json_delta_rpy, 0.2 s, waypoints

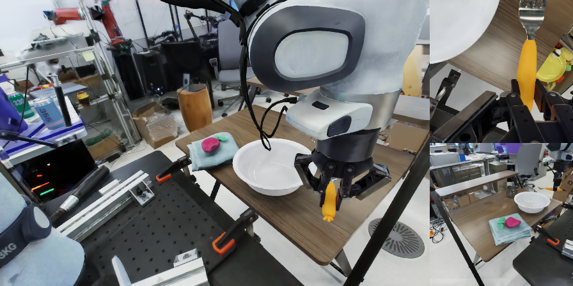R 466 -212 97, -2 0 -100, 51 -86 -1, 21. Camera 180 -333 420, 42 73 -53, 81 -57 -15

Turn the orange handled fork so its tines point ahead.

{"arm": {"position": {"x": 1.6, "y": -1.8, "z": -33.7}, "rotation": {"roll": -0.1, "pitch": -1.6, "yaw": -21.9}, "grip": 0.00}}
